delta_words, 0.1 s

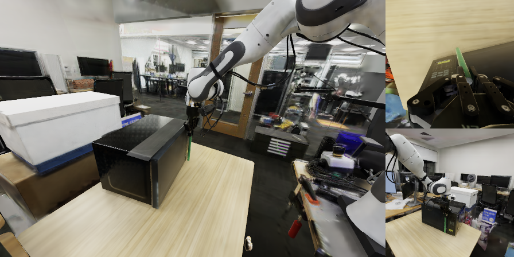R 16 341 712, -2 100 2, -50 1 -86, 15. Camera 561, 3 40 92, 100 -8 0

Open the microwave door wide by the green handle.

R right 20 up 3 near 5 cw 3 tipleft 1 close 15
